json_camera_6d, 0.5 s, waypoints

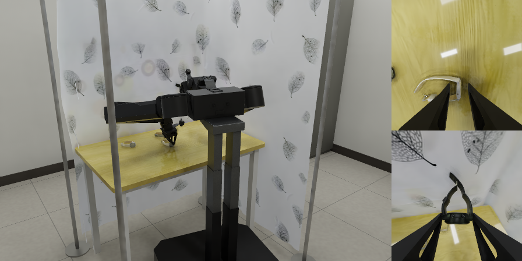R -64 -262 2223, -40 18 90, 89 -15 42, 56. L -140 68 2046, 22 87 44, 48 29 -82, 35. Base. Camera 794, 0 -94 -34
{"right": {"position": [-0.064, -0.262, 2.223], "rotation": [-0.207, -0.973, 0.101, 0.895, -0.147, 0.421], "gripper": 0.056}, "left": {"position": [-0.140, 0.068, 2.046], "rotation": [0.847, -0.394, 0.357, 0.484, 0.295, -0.824], "gripper": 0.035}, "base": [0.000, 0.000, 0.000]}

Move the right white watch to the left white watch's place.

{"right": {"position": [-0.065, -0.256, 2.213], "rotation": [-0.213, -0.971, 0.110, 0.895, -0.149, 0.420], "gripper": 0.037}, "left": {"position": [-0.137, 0.054, 2.036], "rotation": [0.847, -0.394, 0.357, 0.484, 0.295, -0.824], "gripper": 0.036}, "base": [0.000, 0.000, -0.001]}
